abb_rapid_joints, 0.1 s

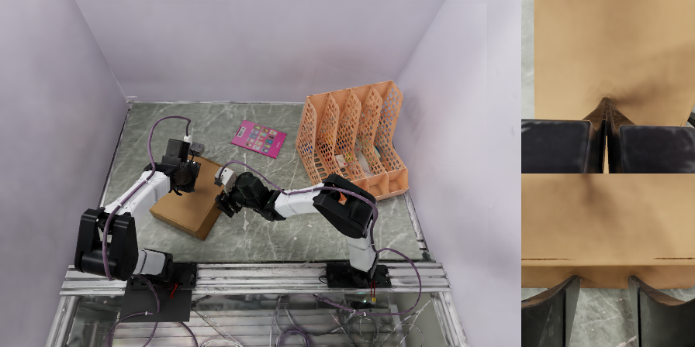R joints 58 114 58 27 -5 -3, 255 135 41, 38 78 -49, 90 -43 0, 55. L joints -11 77 47 -29 0 5, 290 244 78, 50 -12 -86, -28 -96 -3, 0. Camera -186 43 943, 52 -4 -85, -1 -100 4
T_ROB_R: MoveAbsJ [58.2,114.1,57.8,26.9,-5.3,-2.8], vmax, fine, tool0;
T_ROB_R: g_MoveTo 55.5;
T_ROB_L: MoveAbsJ [-11.2,77.1,46.6,-28.7,0.4,5.0], vmax, fine, tool0;
T_ROB_L: g_MoveTo 0.0;

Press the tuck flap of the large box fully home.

T_ROB_R: MoveAbsJ [58.3,116.1,59.2,27.2,-6.0,-2.8], vmax, fine, tool0;
T_ROB_R: g_MoveTo 55.6;
T_ROB_L: MoveAbsJ [-10.7,77.5,45.7,-29.2,1.9,5.3], vmax, fine, tool0;
